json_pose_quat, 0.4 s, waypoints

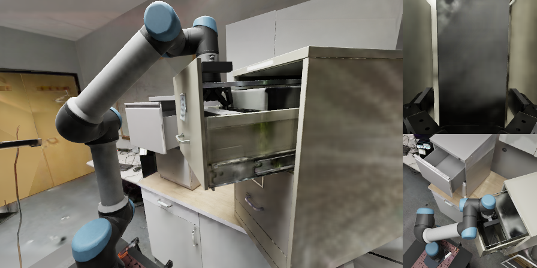R 314 -314 597, -8 -10 -99, -77 63 0, 85. Camera -163 -590 669, 80 55 -23, 55 -83 -6
{"arm": {"position": [0.314, -0.314, 0.597], "rotation": [0.056, 0.427, -0.902, 0.027], "gripper": 0.085}}

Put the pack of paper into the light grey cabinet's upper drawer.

{"arm": {"rotation": [0.055, 0.431, -0.900, 0.028], "gripper": 0.045}}
